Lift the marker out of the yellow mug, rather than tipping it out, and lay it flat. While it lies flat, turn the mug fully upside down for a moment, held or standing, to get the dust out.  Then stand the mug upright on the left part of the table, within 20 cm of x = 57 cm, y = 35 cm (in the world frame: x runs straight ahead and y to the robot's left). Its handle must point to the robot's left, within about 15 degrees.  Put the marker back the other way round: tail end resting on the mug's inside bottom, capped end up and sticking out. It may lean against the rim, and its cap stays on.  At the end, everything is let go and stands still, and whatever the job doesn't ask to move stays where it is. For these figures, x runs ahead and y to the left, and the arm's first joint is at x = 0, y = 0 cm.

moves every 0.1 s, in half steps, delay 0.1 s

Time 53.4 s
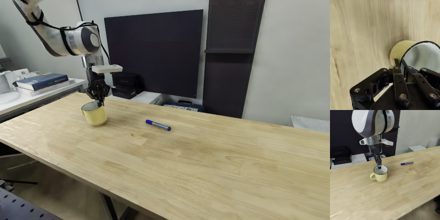C527 R418579421500598480450482415009e419447335

R500498497
R501498496
R501498496
R501498496
R501498496
R501498496
R501498496
R500498497
R500498497
R498498496
R500498497499500502514
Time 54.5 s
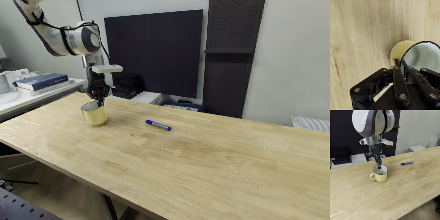C527 R418579421500598480450482415009e420447335

R500498497499500502514
R501498496499500502514
R500498497500500500512
hold
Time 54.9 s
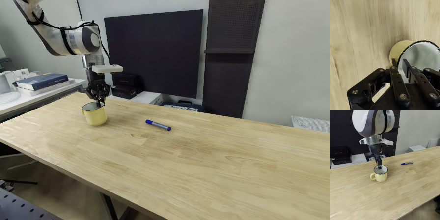C527 R418579421500598479450482415023e420447335

hold
R498502496
R501502496
R501502496
R500502497
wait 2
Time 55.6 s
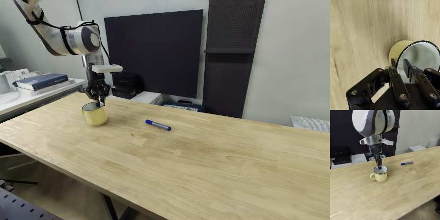C527 R418579420500598479450482415022e420447335

R502494501500500500519
R500486503500500500519
R502456507500500500517
R501430511500500500508
